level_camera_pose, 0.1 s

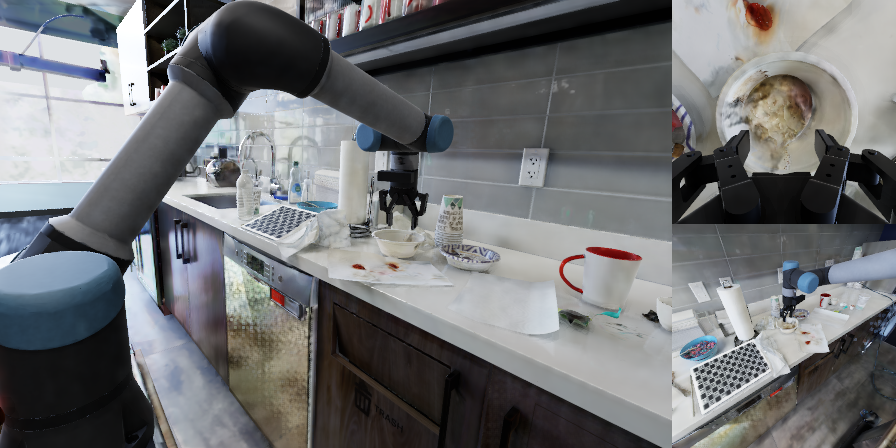R 195 193 919, 5 99 9, -86 0 51, 60. Camera 287, 1 22 98, 100 -4 0
R549548480505599509414500551060

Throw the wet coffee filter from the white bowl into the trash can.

R549549480506599510414500551060
